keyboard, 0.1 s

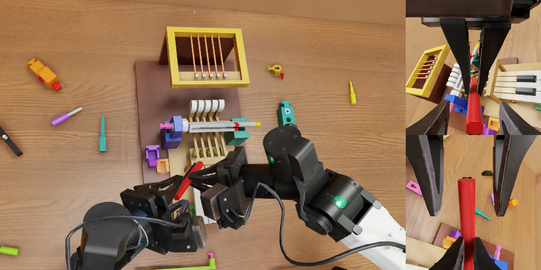R 133 622 104, -79 60 8, -34 -56 76, 11. L 100 606 78, 68 41 60, 34 56 -76, 44. Camera 860, 22 93 28, 97 -23 0

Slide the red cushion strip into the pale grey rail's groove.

R> x11 L> a15 r11 s7 k1 q1
